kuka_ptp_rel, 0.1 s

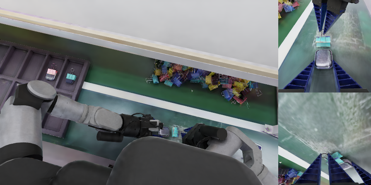R joints -18 -54 43 -122 -41 67 89, 269 -152 25, 15 20 -97, -84 54 -2, 17. L joints -54 46 -99 -101 -42 9 -1, 249 -49 17, 15 -81 -57, -98 -18 0, 45. Camera 130 26 876, 31 8 -95, 25 -97 0

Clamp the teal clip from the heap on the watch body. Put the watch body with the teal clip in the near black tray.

R: PTP_REL {A1 0.09, A2 0.11, A3 0.11, A4 0.25, A5 0.14, A6 -0.25, A7 -0.11}
R: GRIP(0.0)
L: PTP_REL {A1 -0.60, A2 -0.82, A3 -0.31, A4 0.50, A5 0.56, A6 0.20, A7 -0.13}
L: GRIP(0.0)
